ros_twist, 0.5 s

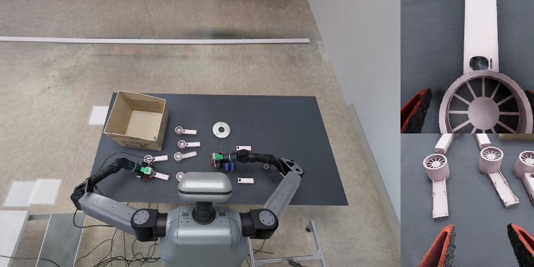R 346 -63 133, 2 83 -56, 100 -2 0, 47. L 287 358 26, -13 -56 -82, -97 24 -1, 81. Camera 73 28 1246, 39 -2 -92, -1 -100 2

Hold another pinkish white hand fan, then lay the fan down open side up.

right_twist: {linear: {x: 0.000, y: 0.000, z: 0.000}, angular: {x: 0.00, y: 0.00, z: 0.00}}
right_gripper: {position: 0.048}
left_twist: {linear: {x: 0.000, y: -0.002, z: -0.002}, angular: {x: 0.00, y: -0.01, z: 0.00}}
left_gripper: {position: 0.026}
